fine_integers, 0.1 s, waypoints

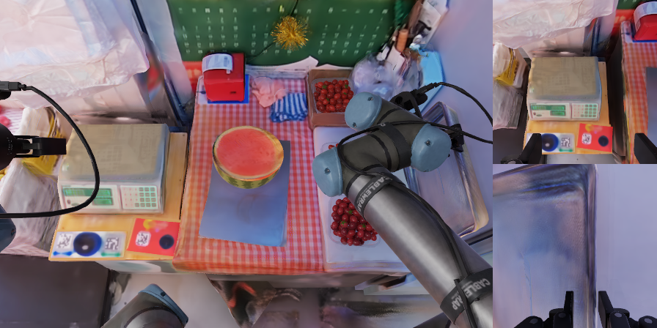R 457 -483 248, 3 -85 -53, -3 -53 85, 27. L 376 368 423, 47 0 -88, 0 -100 0, 88. Camera 73 -2 977, 43 0 -90, -1 -100 0
45727,-48343,24847,21319,-161,493,2731,37588,36753,42303,-30492,-20,-7545,8760

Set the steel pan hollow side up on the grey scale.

45705,-49230,24313,21317,-175,436,2702,37588,36753,42306,-30492,-20,-7545,8760
